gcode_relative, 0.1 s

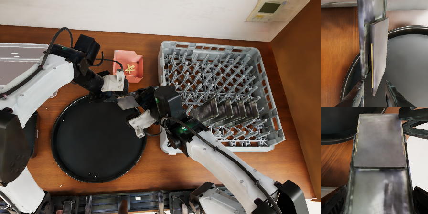R 332 -56 158, 67 41 -62, 37 54 75, 73. L 349 45 132, -3 -56 -83, -100 5 1, 25. Camera 48 -12 760, 39 -15 -91, -3 -99 15

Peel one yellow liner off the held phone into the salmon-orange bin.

T1 G91 G1 X0.0 Y0.0 Z0.0 A0.0 B0.0 C0.0 S53.5
T2 G91 G1 X-0.1 Y0.0 Z-0.8 A0.0 B0.4 C0.0 S0.0
